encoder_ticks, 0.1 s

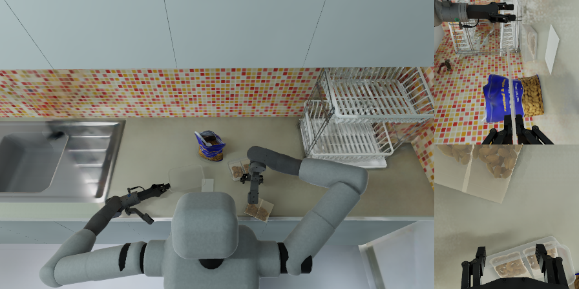R joints 111 44 -123 -110 -7 -21 62, 372 -167 76, 9 0 -100, 7 100 1, 64. L joints 17 70 17 -94 63 -45 47, 344 214 98, 38 -92 0, 0 0 -100, 5. Camera -120 -24 1184, 54 1 -84, 0 -100 -1
3312,2546,653,791,1964,1808,2758,64,2245,2849,2244,983,2761,1533,2588,5

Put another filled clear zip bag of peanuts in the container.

3319,2571,651,687,2014,1970,2794,64,2245,2849,2244,983,2761,1533,2588,0
